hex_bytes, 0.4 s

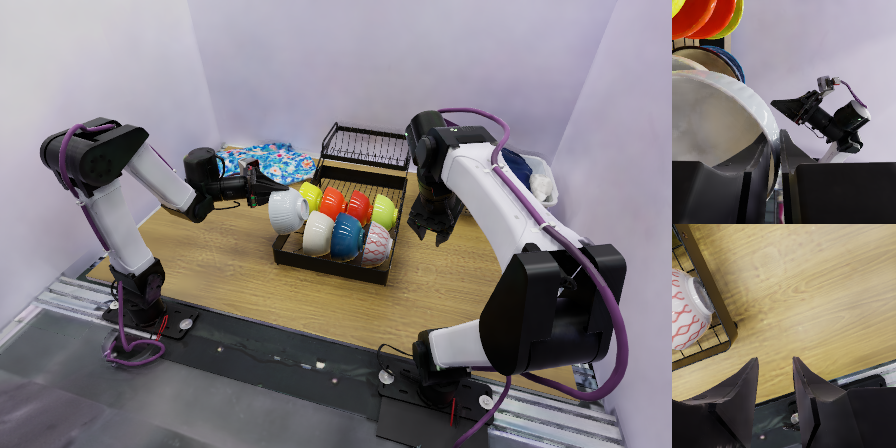R 189 458 509, 29 85 44, 83 1 -56, 29. L -123 473 688, 97 2 23, -1 -99 14, 8. Camera 652, 0 65 76, 100 0 0

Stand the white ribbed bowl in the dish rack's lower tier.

800800800800800800A4A8006968418528047BCFFF
